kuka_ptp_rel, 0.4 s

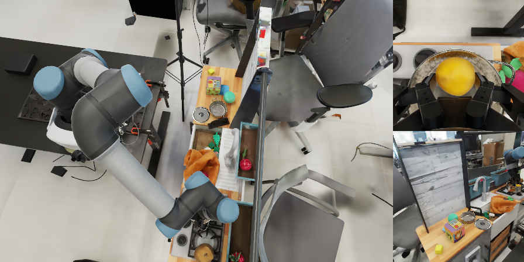R joints -213 -31 67 -109 -103 145, 630 -318 189, -37 -2 -93, -6 100 0, 59. Camera 638 -343 1190, -7 36 -93, 98 20 0

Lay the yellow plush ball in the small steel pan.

PTP_REL {A1 0.15, A2 0.08, A3 -0.02, A4 -0.03, A5 -0.41, A6 0.22}
GRIP(19.2)
